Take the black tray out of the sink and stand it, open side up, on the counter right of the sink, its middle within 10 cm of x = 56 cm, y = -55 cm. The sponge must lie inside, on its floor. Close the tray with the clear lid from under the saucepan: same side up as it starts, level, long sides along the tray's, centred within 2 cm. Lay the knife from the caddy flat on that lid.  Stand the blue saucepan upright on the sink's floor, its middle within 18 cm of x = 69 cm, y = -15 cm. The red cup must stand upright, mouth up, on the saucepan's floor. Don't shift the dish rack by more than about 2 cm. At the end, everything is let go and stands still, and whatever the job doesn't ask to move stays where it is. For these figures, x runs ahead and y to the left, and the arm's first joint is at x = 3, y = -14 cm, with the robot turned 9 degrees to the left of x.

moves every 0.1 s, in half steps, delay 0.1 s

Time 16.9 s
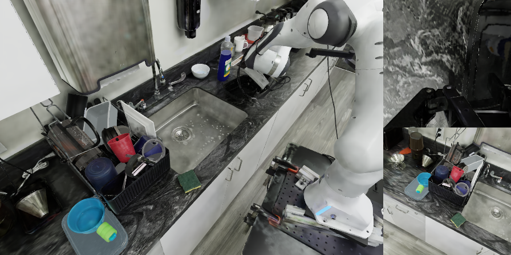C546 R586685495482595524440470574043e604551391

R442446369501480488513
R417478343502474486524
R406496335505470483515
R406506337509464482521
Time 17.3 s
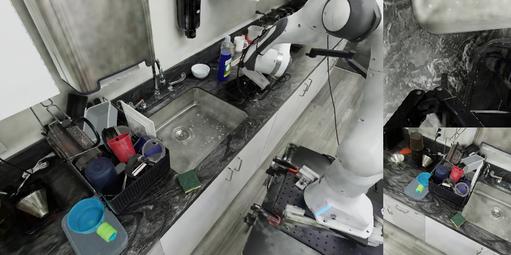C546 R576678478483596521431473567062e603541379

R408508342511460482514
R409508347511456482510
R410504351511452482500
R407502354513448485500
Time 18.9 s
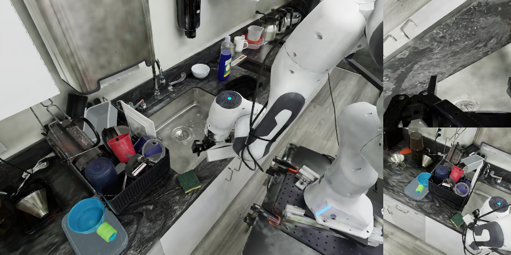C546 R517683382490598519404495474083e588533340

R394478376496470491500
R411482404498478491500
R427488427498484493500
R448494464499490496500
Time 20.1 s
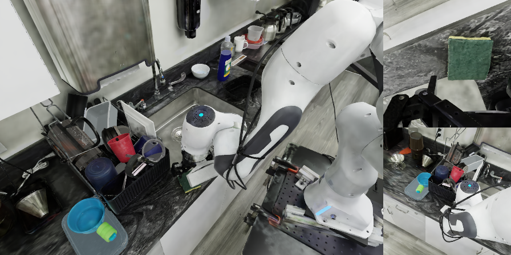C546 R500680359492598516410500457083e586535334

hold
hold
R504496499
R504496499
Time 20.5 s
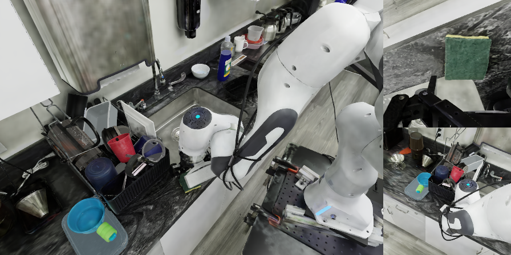C546 R499681360493598516410501457083e584535333

R504496499
R504496499
R504496499
R504496499
R502496499
R503496497
R503496497
R503496497
R504498499
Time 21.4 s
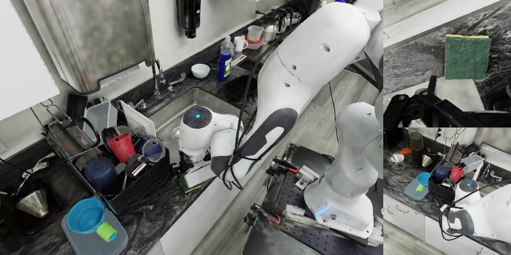C546 R499680360493598516410500457083e584535333

R504498499
R504500499
hold
hold
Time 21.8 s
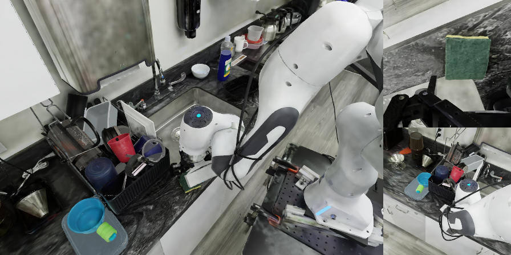C546 R499680359493598516410500457083e584535334

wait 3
R496526501
R492552500
R489580503
R482604505
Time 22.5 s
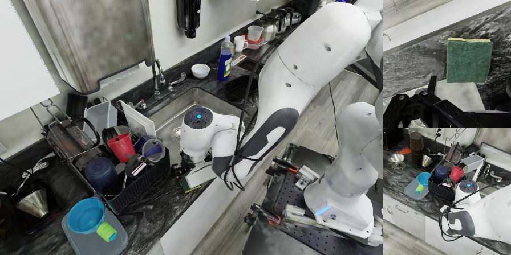C546 R500682359494599515410501457083e583536333

R481602509
R476592512
R474570511
R470552510
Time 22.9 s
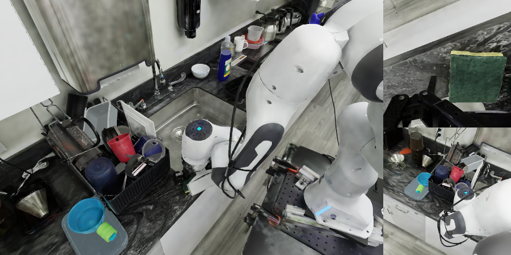C546 R501693359494599515410501457083e575541333

R472534509
R475524507
R477518506501500504460
R478516504501500504460
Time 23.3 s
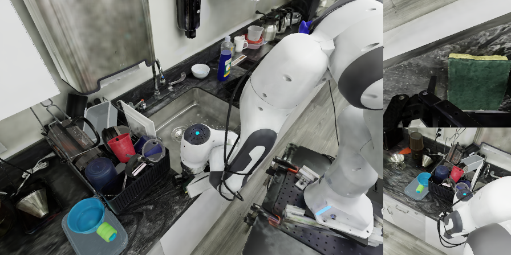C546 R500697359495599515410502457082e572543332

R480516505501500504460
R482516505501500504460
R488514505501500502460
R493512502500500500460
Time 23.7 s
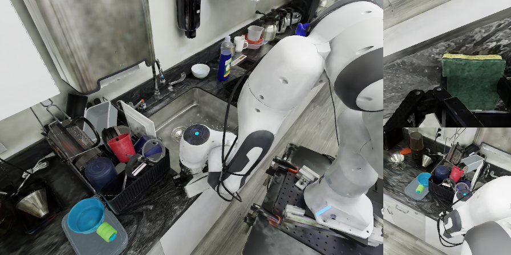C546 R498697360493599515410500457060e571544332

R498508501500500500460
R498508501500500500460
R498508499
R500508500
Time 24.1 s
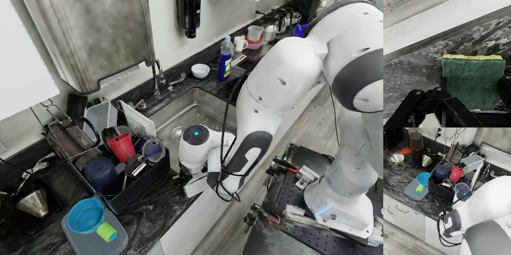C546 R498698360492599515410500457060e570545333

R500508500
R500508500
R500478500
R500448500
R500428500
R506412500
R515422500
R520440497
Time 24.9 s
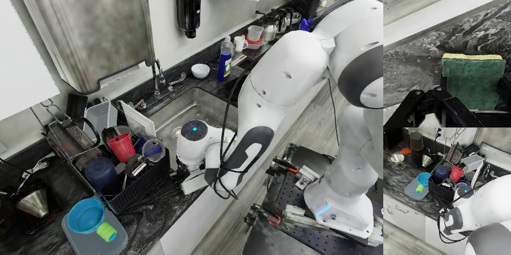C546 R495693360491598515409498458060e572543333

R524460497
R528474496502498494490
R530480496502498494490
R530480496502498494490
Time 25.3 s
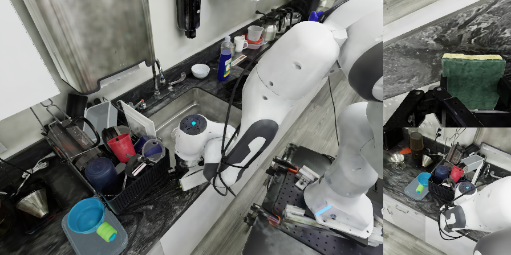C546 R494689360491598515409498458060e576540333

R526480497
R518480497
R509486496
R505494497
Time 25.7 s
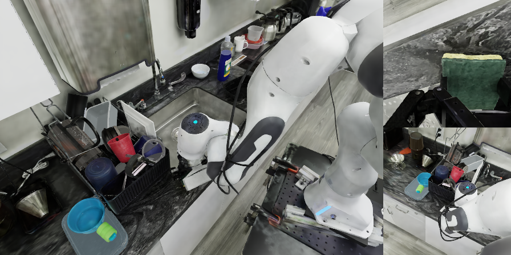C546 R497687360493599515410500456060e578539333

hold
R498506501
R496506501
R493506502
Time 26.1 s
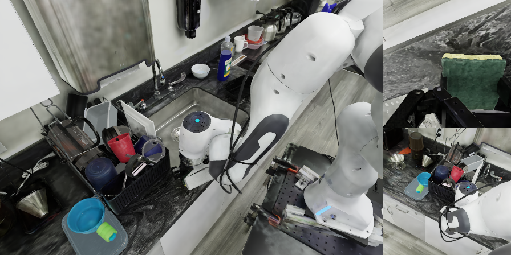C546 R498686360493599515410500457060e580538333

R493504502
R493504502
R493504502
R493504502
R493504502
R493504502
R493504502
R496504501
R496502501
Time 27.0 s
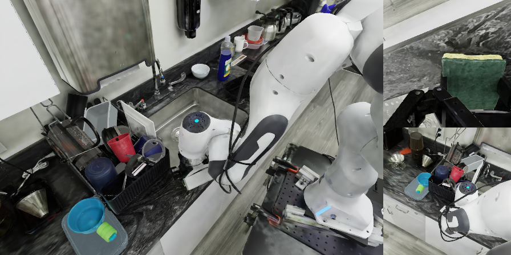C546 R498686360493599515410500457060e579538333

hold
hold
hold
hold
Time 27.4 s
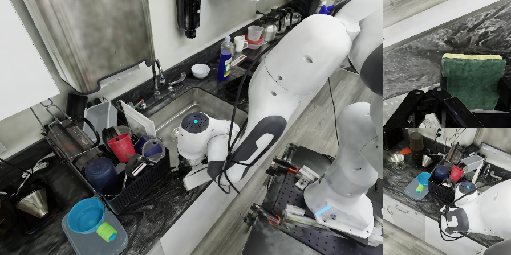C546 R498686360493599515410500457060e579538334

hold
R519498522
R537498544500498500490
R566494590500494500490
R591490624500490500490
R605480649499488502490
R611470657498488501490
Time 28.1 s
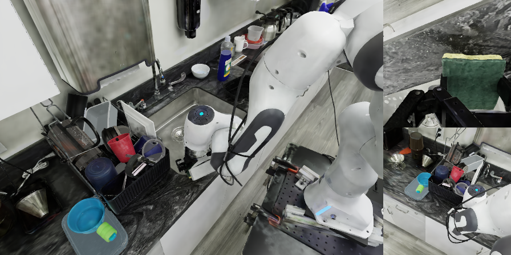C546 R504688373494598517410502457060e580538338

R607464656497488503490
R602460652497486503490
R594460650496486505490
R587462646496488505490
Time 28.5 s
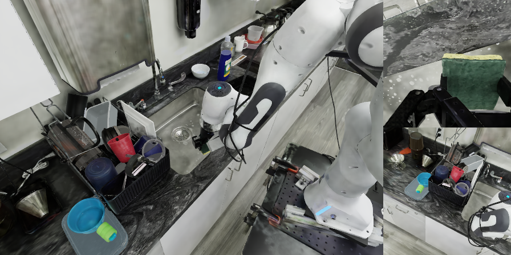C546 R519685399494598517412503453060e585536348

R579464646496488505490
R572464648497488503490
R564464652497488503490
R561466655496488501490
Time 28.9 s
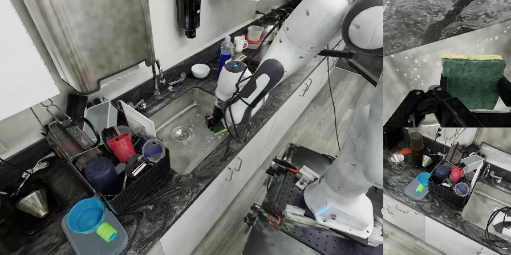C546 R532681424492598517414502450060e591535356

R560470659496488501490
R557476662496488501490
R557482664496488501490
R556486666494490500490
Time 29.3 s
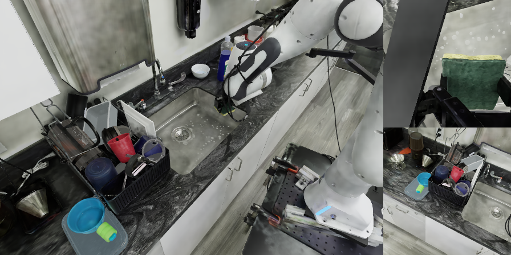C546 R543675449491598517416502446060e595536364

R556490666494490500490
R555490668496488501490
R560492667495488503490
R562494668495488503490
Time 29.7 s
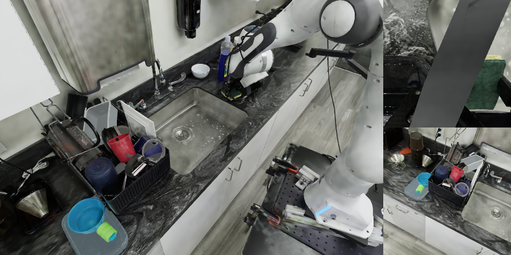C546 R554671473492598516418503443060e596541374

R574500663495490503490
R580506661495490503490
R574534638494490505490
R567558619496492505490
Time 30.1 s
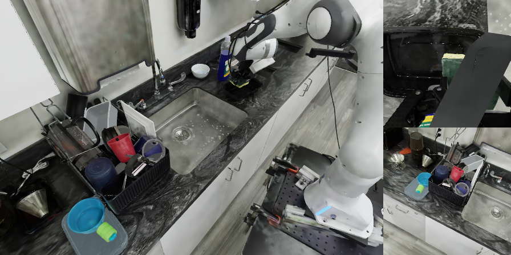C546 R568670496493599515419503441060e598548386

R539582582496492505490
R514596552496494505490
R492598529496494505490
R482594520500496506490
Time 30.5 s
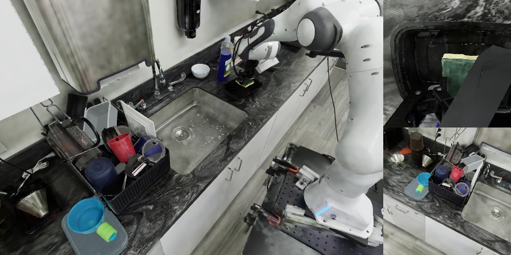C546 R577681507493599513420502440060e599558397

R482576518502496507490
R487562517502496507490
R491542516502496507490
R493528517502498507490
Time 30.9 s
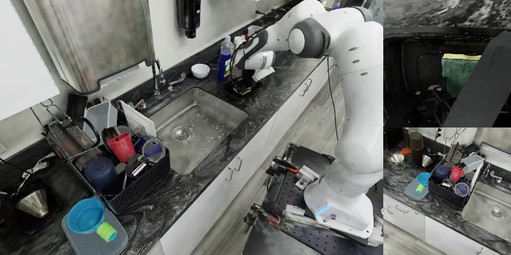C546 R576694507493599512421502439060e598566401

R494514515504498507490
R492504514504498507490
R492500512504498507490
R493498510502496507490
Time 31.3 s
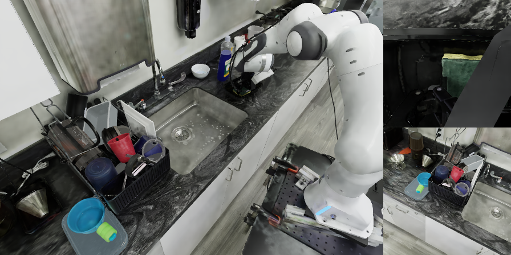C546 R576696508493599512421502439060e598568403

R493498510502496507490
R495498509502498507490
R496500507503498505490
R498500506
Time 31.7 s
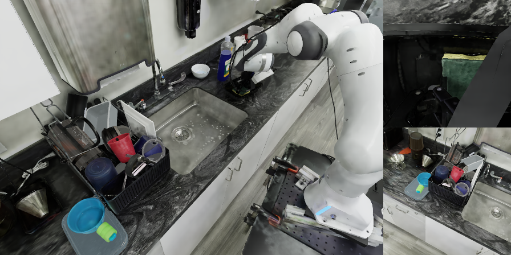C546 R575696509491599513421501439060e598568403

hold
hold
hold
hold
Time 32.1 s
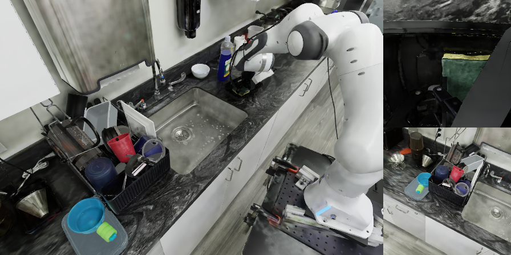C546 R575696509490599513421500438060e599568403

hold
hold
R501500498500500500524
R501500498500500500524
R501500498500500500524
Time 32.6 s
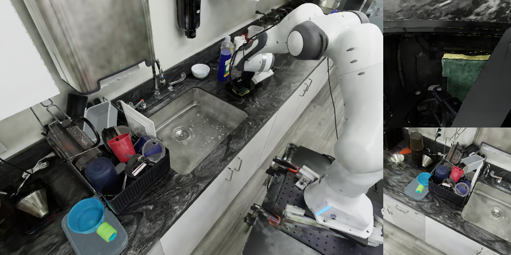C546 R575696510490599514421500438063e599568403

R501500498500500500518
R501500498500500500509
hold
hold
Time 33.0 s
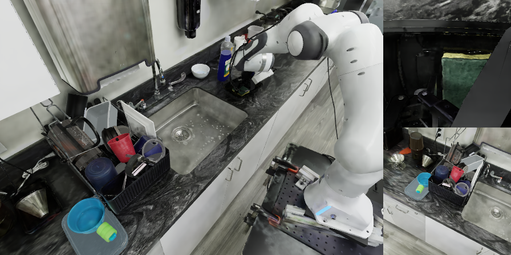C546 R575696510490599514421500438084e599568403

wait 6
R503470497
R504438495
R501402482
R499372468
R482380418
R466398373495498494500
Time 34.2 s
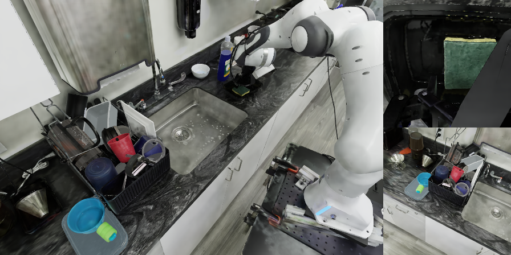C546 R573686511488598516422501438084e599563400

R447432332496496491500
R437458309499498489500
R431478299501498490495
R434488298503498490495
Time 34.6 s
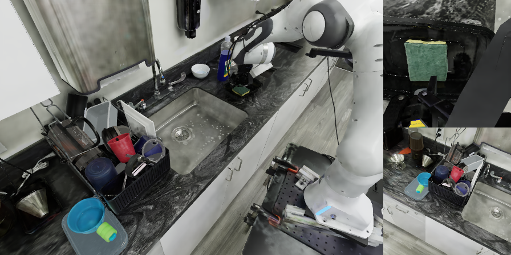C546 R563677493488598515424501435083e597550388

R438492299505498491495
R438492303506498493500
R437492307506500493500
R436492311506500495500
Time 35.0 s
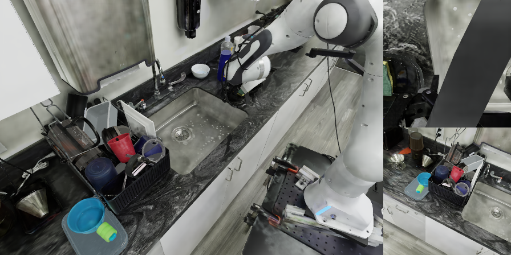C546 R549679466491598517426504433078e594542375

R435490315506500495500
R432492318506498495500
R431492320506498495495
R428492323507498498495
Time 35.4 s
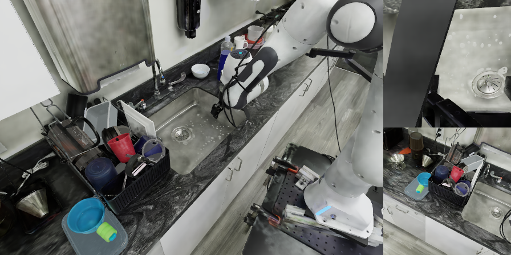C546 R535680439493598519428508431077e591537363

R428492325507500498494
R427494329507500498500
R426494333507500498500
R425494337509498498500
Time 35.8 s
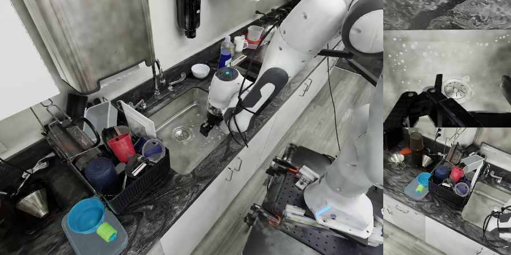C546 R521681412493597521430510429071e588535353

R423492340509498498500
R424492345509500496500
R421492350510500495500
R413490356512500495500
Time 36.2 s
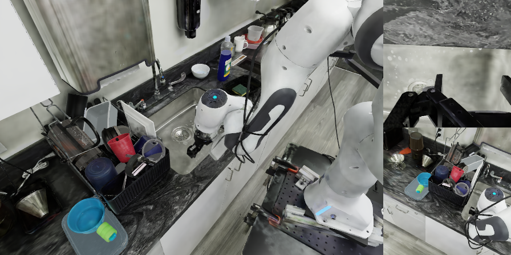C546 R508682385491597523432511427071e585535343

R401490361514498496495
R394494363516498496495
R386494369518498497500
R378492373519498499500
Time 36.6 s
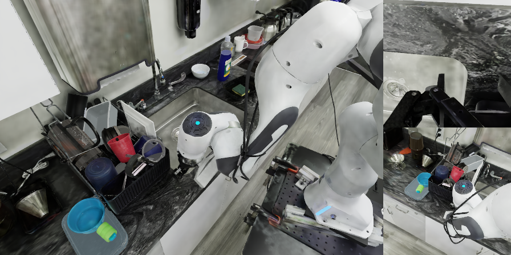C546 R494680360490596525435513425066e582537335

R369486379520496502500
R361482383522494502500
R355478389524492503500
R348476391525490501500
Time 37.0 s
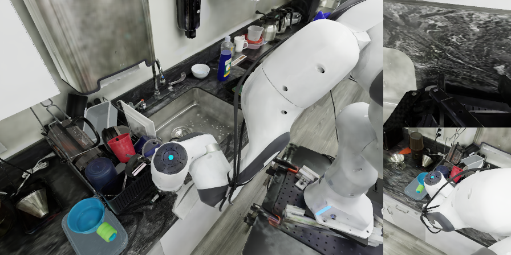C546 R477678338487595529439515423066e575542326

R343476396525488501500
R338476397523488500500
R340476406523486500500
R344478413521484498500
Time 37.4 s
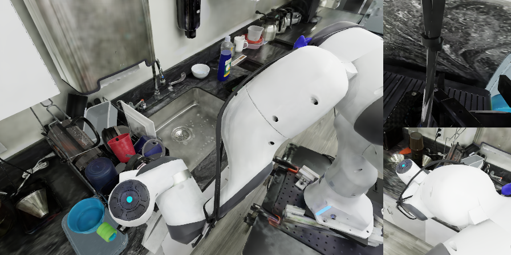C546 R457673319483592534445520419066e566551318

R369484435520486497500
R393488452518490497500
R429494477513496498500
R456496495511500497500
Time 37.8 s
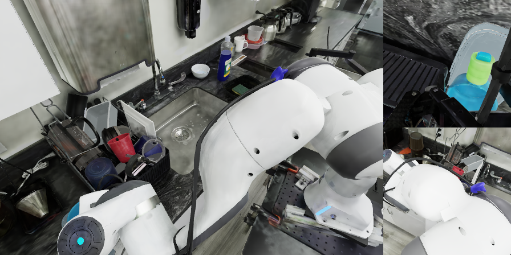C546 R440671307480590538452524416066e558562313

R476494505509502498500
R487492509507502498500
R493490510507502498500
R495488511507504498500
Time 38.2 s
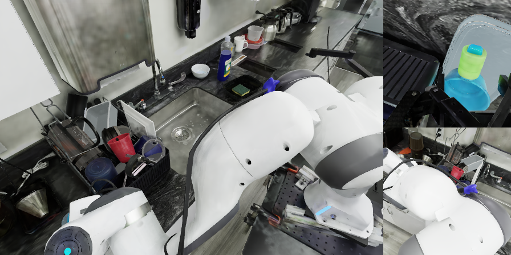C546 R436672306479590539452526416066e556567312

R495490509507502498500
R496494507
R497500503
hold
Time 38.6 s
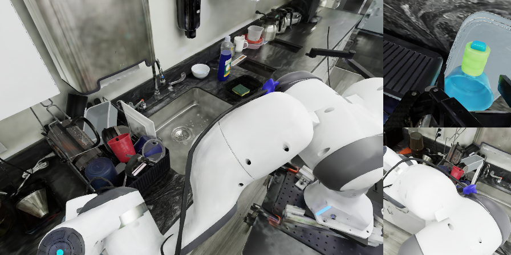C546 R436670307481589541452528417066e555567312

hold
hold
R501496502
R501496502
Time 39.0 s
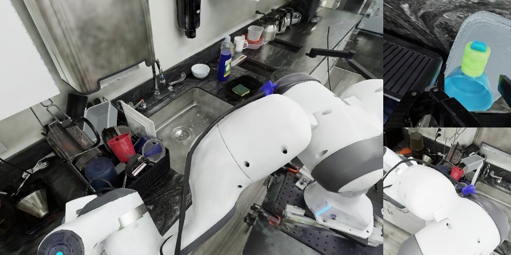C546 R436671307481589542452529417066e555568312

R501496502
R501496502
R494524505497502512500
R486550506495504524500
R479584508493504531500
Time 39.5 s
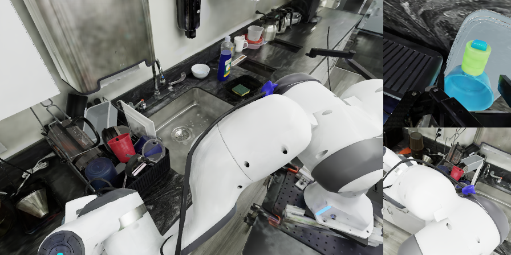C546 R435671307479588542452528417066e555569311

R480612511493504531500
R486606511493502523500
R489588509496502515500
R492556506495502509500
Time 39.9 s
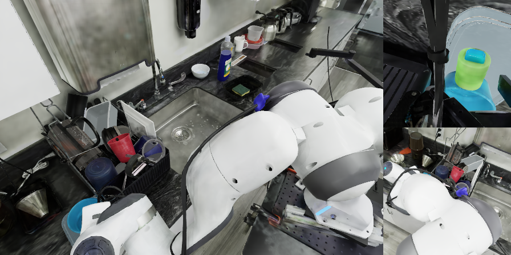C546 R432685309469586541447521418066e553573310

R491534502496502507500
R490514497496500505460
R489506495496500505460
R490504493496500505460
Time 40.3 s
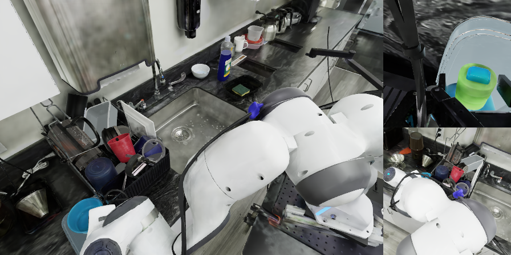C546 R432690310468585542447520418059e551576310

R491506495496500505460
R493508496496500505460
R493508496496500505460
R495508496497500503460
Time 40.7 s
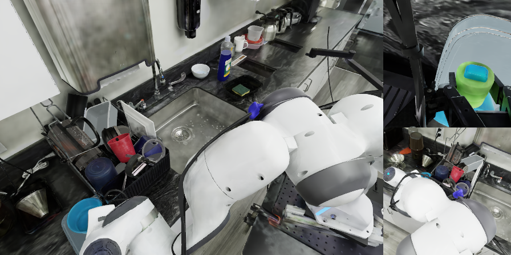C546 R431690310467585541446519418041e551576310

R497508497498500501460
R499506498
R501506498
R501506498
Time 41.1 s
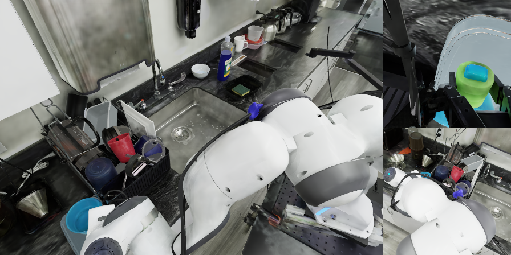C546 R430690310466585541446518418041e551576310

R501506498
R500484492
R499462483
R497436474
R499412468
R504408472
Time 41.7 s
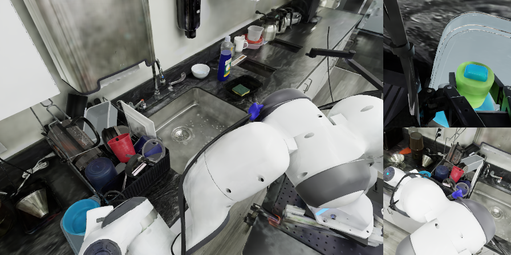C546 R429688308465585540447517417041e552576309

R512410479
R518432489500502494490
R522454496500502492490
R524470503500502492490
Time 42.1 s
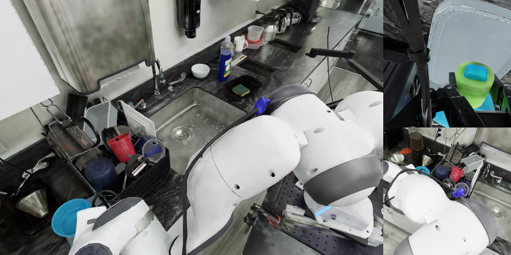C546 R427679304463584540446515417041e553573309

R524476505501502490490
R524478505501500490490
R524478503501500490490
R520478502498500491490
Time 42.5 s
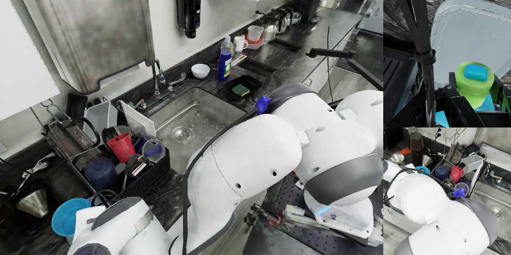C546 R427678304464584540446516417041e553572309

R516480501
R513488504
R509498505
R505504506
